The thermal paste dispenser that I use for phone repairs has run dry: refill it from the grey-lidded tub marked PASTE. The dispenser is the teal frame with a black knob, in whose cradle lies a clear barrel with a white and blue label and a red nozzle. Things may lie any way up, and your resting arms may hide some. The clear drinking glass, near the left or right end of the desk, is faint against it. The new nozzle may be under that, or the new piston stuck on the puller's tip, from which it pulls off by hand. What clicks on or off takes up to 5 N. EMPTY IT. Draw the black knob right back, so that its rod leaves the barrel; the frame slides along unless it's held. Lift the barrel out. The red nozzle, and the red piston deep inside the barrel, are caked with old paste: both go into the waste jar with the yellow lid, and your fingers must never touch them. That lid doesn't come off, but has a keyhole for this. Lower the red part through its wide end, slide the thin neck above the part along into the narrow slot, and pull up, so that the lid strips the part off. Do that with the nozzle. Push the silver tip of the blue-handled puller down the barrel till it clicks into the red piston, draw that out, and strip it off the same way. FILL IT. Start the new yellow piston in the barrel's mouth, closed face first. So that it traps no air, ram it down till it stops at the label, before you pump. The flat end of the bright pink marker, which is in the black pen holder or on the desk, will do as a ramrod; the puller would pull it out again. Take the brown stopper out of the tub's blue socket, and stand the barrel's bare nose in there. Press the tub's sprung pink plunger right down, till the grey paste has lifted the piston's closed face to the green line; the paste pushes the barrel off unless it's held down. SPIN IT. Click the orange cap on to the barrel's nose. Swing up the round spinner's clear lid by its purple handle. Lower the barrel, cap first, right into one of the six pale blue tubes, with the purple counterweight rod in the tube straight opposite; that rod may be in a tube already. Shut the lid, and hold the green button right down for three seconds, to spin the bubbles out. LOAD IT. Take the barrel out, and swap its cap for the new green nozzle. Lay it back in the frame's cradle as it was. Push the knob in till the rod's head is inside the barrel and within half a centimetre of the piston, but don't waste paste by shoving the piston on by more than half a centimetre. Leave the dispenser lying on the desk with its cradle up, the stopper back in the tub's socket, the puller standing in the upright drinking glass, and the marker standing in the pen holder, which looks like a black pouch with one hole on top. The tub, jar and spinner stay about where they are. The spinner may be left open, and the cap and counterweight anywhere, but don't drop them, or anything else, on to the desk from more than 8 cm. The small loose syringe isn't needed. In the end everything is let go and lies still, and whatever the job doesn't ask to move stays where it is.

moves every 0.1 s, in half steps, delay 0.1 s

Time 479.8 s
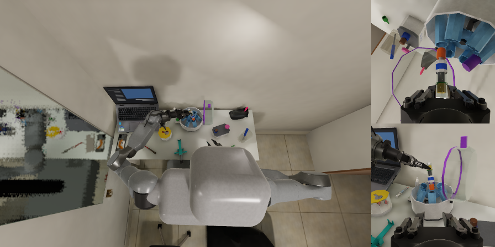C569 R538776327454538581587501549038e648697246 L508774379589536529456544578024e401734274

R523506494502494496500
R518504495502496496500
R514504497502496498500
R514504495502496498500
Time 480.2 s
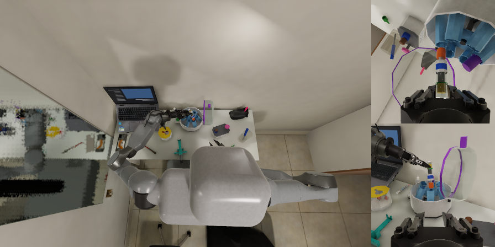C569 R542777326452537579585498553038e649691244 L508774379589535529457544579024e401734274

R516506495502494496500
R512504495
R510502499
hold
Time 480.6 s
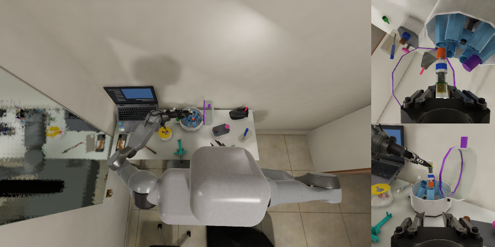C569 R544777325450537578583496555038e650688244 L508774379589535529457544579024e401734274

hold
hold
L498504498
L498508498
L498508498
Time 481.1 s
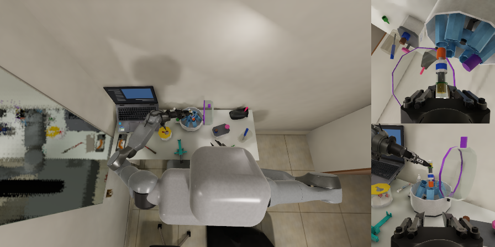C569 R544777325450537578583496555038e650688244 L508774379589535529457544579024e401734274

L498510496
L499512492
L499516492
L498514494
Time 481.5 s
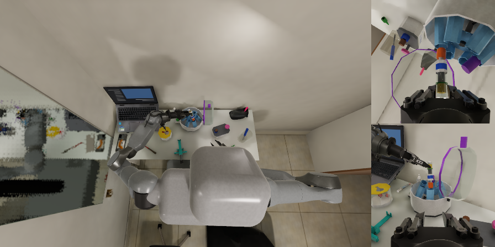C569 R544777325450537578583496555038e650688244 L508776379589535529457544579024e401734274

L500512494
L502512494
L505514492
L502512494
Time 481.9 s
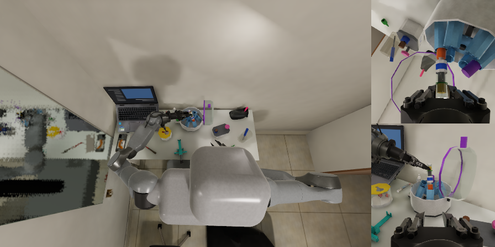C569 R544777325450537578583496555038e650688244 L508777378589535529457544579024e401735274

L502512496
L502514496
L502514494
L500512494
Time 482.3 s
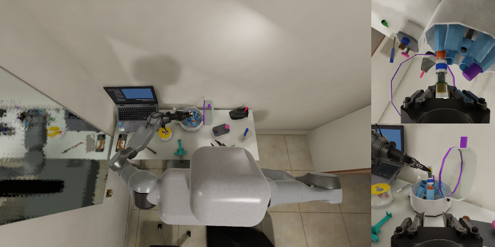C569 R544777325450537578583496555038e650688244 L509779377589535529457544579024e402735273

L502512496
L502514496
L502516494
L500514496
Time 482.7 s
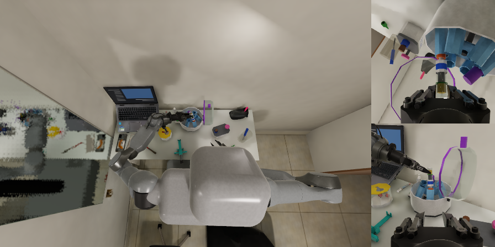C569 R544777325450537578583496555038e650688244 L509781376589535529457544579024e402736273

L502512496
L502512496
L502512496
L498512496
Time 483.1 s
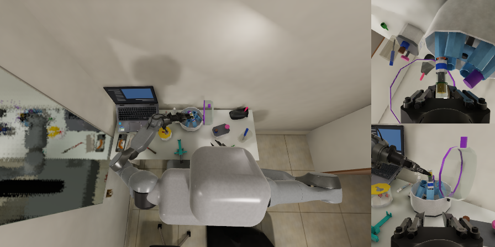C569 R544777325450537578583496555038e650688244 L510782376589535529457544579024e403737273

L498512494
L498512494498500504490
L498510496
L502508496496504506490
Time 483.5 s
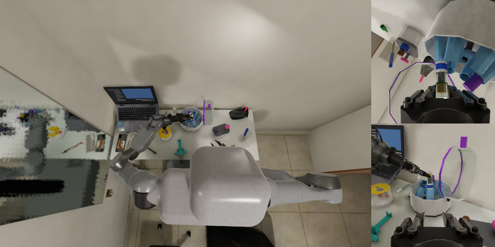C569 R544777325450537578583496555038e650688244 L510784375589536529457544579024e403737273

L506512496495506510490
L504510498495504508490
L504512496
L502512496498502504490
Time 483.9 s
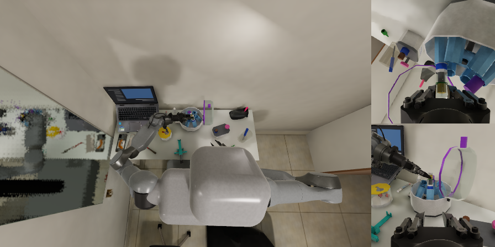C569 R544777325450537578583496555038e650688244 L511786375588540526457544579024e403736275

L504514496498502506490
L504512496
L502512496
L500514496
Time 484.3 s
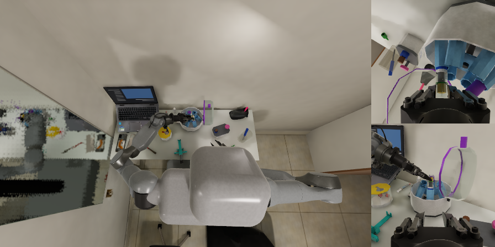C569 R544777325450537578583496555038e650688244 L512787374587543524457544579024e404736276

L500512496
L500512494
L500514494
L500516494
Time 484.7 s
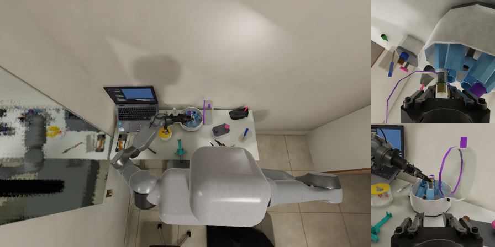C569 R544777325450537578583496555038e650688244 L512789374587543524457543579024e404737276

L500514494
L500512496
L500512494
L501516492
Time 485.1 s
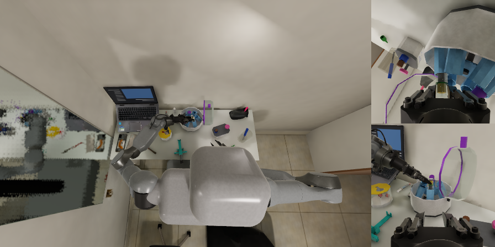C569 R544777325450537578583496555038e650688244 L513791373587543524457543579024e405737275

L500514494
L500508498
L500504498
hold
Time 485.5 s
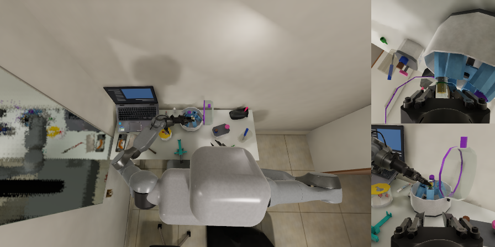C569 R544777325450537578583496555038e650688244 L513793372587543524457544579024e405738275

hold
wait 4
L500500500498500500515
L500500500498500500515
L500500500500500500513
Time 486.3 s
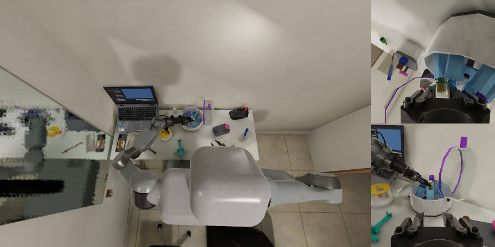C569 R544777325450537578583496555038e650688244 L513793372587543524456544579029e405738275

hold
hold
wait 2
L474486494
L451474488
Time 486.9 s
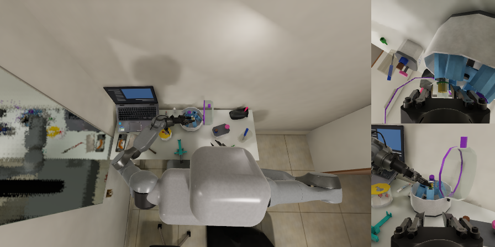C569 R544777325450537578583496555038e650688244 L513793372587543524457544579037e404737274

L430448496506486502500
L432424501512476505500
L458410495514472505500
L482406497516470505500
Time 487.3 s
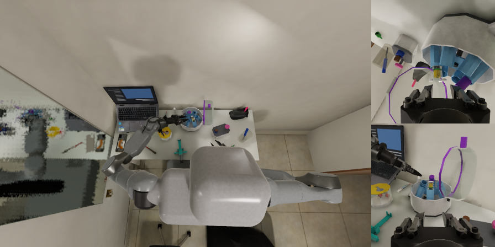C569 R544777325450537578583496555038e650688244 L499782373582544537445539574037e394732265

L511410491518470505500
L521414494517470507500
L543420489516472505500
L557420494516470503500
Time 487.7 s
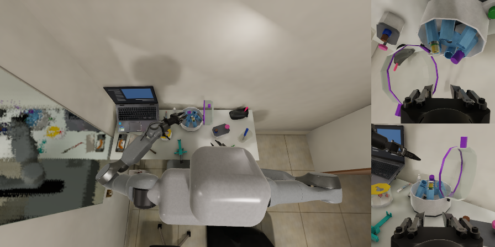C569 R544777325450537578583496555038e650688244 L498765374567543561426526562037e392732256

L579428492516470503500
L591432491516470505500
L593448487512478503500
L581458492510484501500e583544539
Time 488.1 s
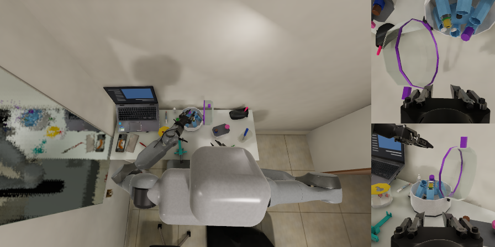C569 R544777325450537578583496555038e650688244 L511752374548538579412517545037e407745257

L564470499508484503500e571530542
L546480498506490502500
L540490497504494502500
L534496503504494504500
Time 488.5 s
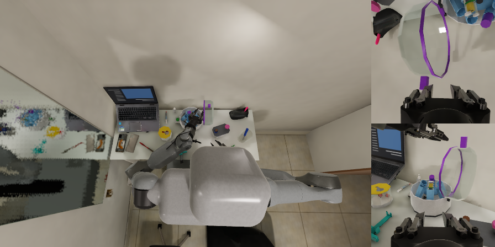C569 R544777325450537578583496555038e650688244 L523746373539534586408514537037e421752263

L538494499504496502500e534506529
L526496500502494502500e522500528
L524496500
L520496502502498500500
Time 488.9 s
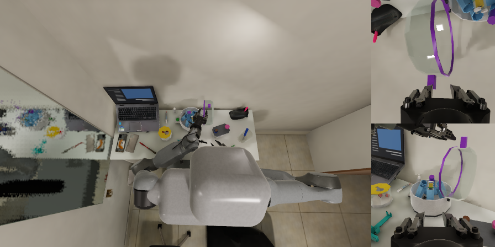C569 R544777325450537578583496555038e650688244 L529745373535533588406512533037e428754267

L512498501
L512498501502498502500
L512498503e504494524
L512498501502498500500e502490528
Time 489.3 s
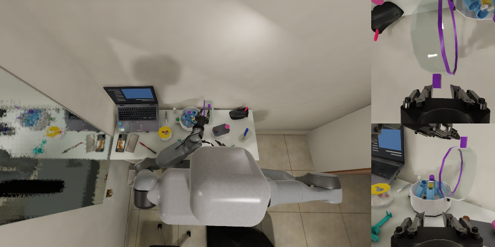C569 R544777325450537578583496555038e650688244 L532744373534532588406511532037e431754268

L510496501502496502500
L506502500
L504500500
Le491494509
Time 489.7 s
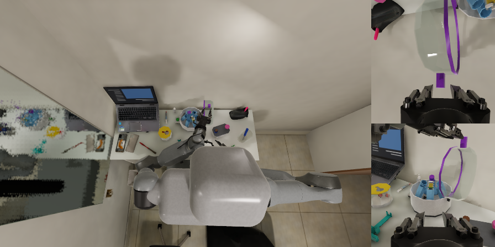C569 R544777325450537578583496555038e650688244 L534743373532532589405511531037e433754272

Le491494509
hold
hold
hold
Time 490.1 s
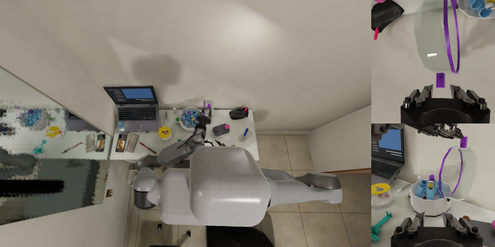C569 R544777325450537578583496555038e650688244 L534743373532532589405510531037e432753273

L503508512
L510514523
L516514531
L517512535e507488535
L515514539e507484539
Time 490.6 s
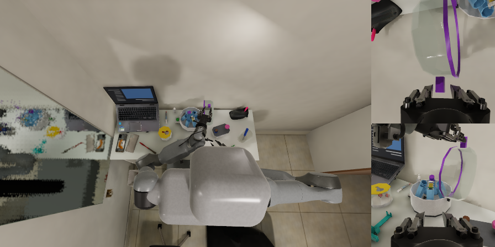C569 R544777325450537578583496555038e650688244 L536746378532532589405510530037e434753275

L515514539
L510508523500500502487
L506502506500500500487
L504498498500502500491
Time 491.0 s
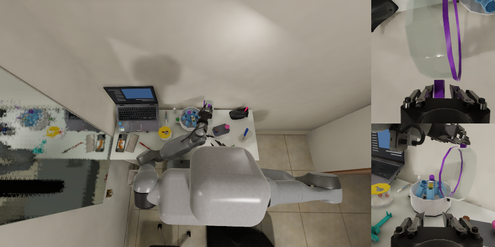C569 R544777325450537578583496555038e650688244 L537748384531532589405509530034e435751280

hold
hold
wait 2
L490500501498498494500
L480498500499496488500
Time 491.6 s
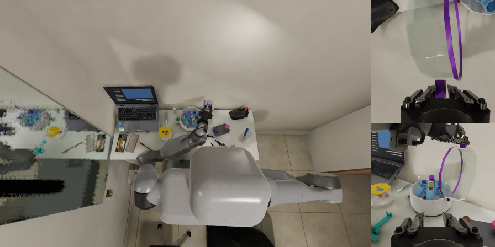C569 R544777325450537578583496555038e650688244 L538748384532532589405510531026e434751280

L460498503498492480500
L446500504498488474500
L431504507496486470500
L423508506495486465500e456502452
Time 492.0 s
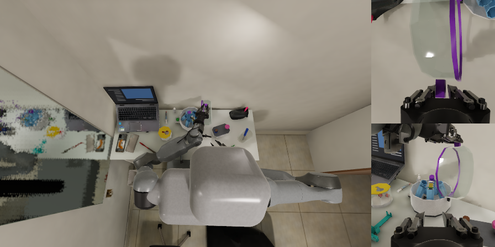C569 R544777325450537578583496555038e650688244 L530748383533528590407526526026e430752274

L419512508493484465500
L421518506493484467500
L425522506493486465500
L425528506491486465500
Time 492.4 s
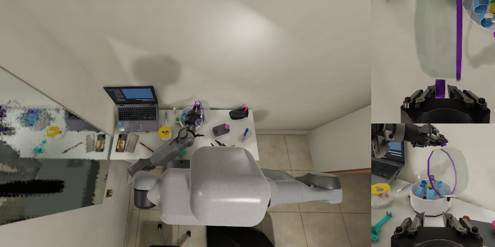C569 R544777325450537578583496555038e650688244 L516750384531524592415551516026e422752264

L425534506489486467500
L427538504489488467500
L431544505489488465500
L431548505489488465500
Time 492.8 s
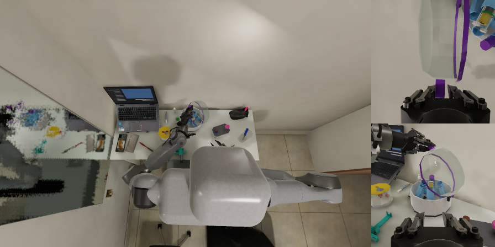C569 R544777325450537578583496555038e650688244 L502757385530523593431572505026e417752254

L436554503489488467500
L436558503486488469500
L444562504485490467500
L446566504485492467500
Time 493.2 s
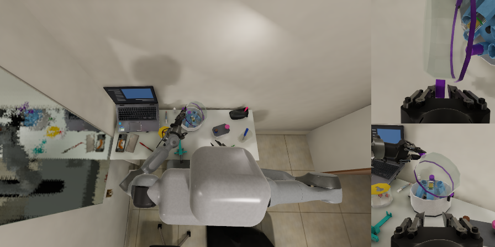C569 R544777325450537578583496555038e650688244 L493765385530522593449586496026e415752246

L450570502485492467500
L454572500485492467500
L462570499484494469500
L470564500486496473500
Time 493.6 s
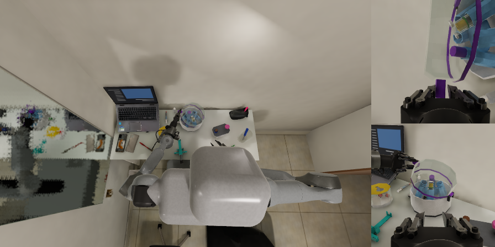C569 R544777325450537578583496555038e650688244 L483780386533524591476596484026e416752239

L478550500489496481500
L482542499491496485500
L488534499493498485500
L488532499493498487500
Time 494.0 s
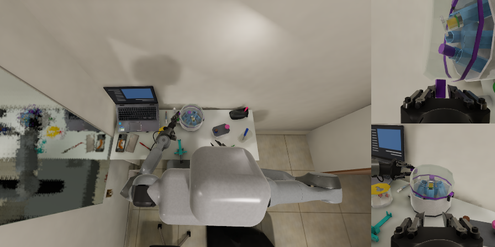C569 R544777325450537578583496555038e650688244 L480788386535525590491597477026e417753237

L490528499495498490500
L494518500496498494500
L494516498496500496500
L496514498496500494500
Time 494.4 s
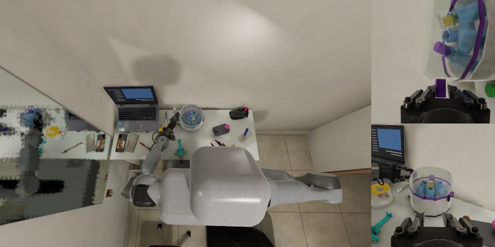C569 R544777325450537578583496555038e650688244 L479792386537525590497597474026e418754237

L494516500496498494500
L494518500496498494500
L494518498496500494500
L494516498
